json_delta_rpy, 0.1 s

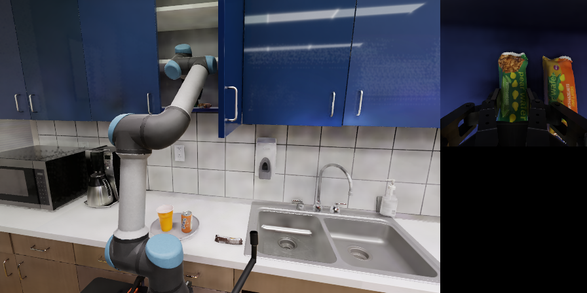R 596 96 674, 52 4 -85, 7 -100 0, 33. Camera -582 -308 681, 96 20 -20, 21 -98 0

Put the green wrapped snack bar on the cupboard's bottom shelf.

{"arm": {"position": {"x": -6.4, "y": -0.5, "z": 3.4}, "grip": 0.59}}
